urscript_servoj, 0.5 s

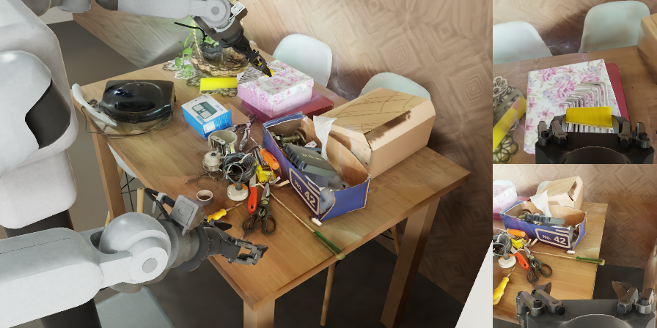R joints 44 -62 -106 138 42 -20 -17, 299 -328 209, 79 23 -57, 27 -96 -2, 89. L joints -17 -56 60 -60 -98 40 -26, 769 247 190, 63 -1 -77, -10 -99 -7, 68. Camera -96 -880 902, 46 65 -61, 82 -58 0
servoj([0.7696, -1.0744, -1.8564, 2.4127, 0.7293, -0.3510, -0.3046]) # right
rq_move(0) # right
servoj([-0.3022, -0.9688, 1.0427, -1.0400, -1.7111, 0.6902, -0.4511]) # left
rq_move(62) # left

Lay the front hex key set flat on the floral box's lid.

servoj([-0.2812, -1.3503, 1.1035, -0.3077, -1.6071, 0.6283, -0.2031]) # left
rq_move(176) # left
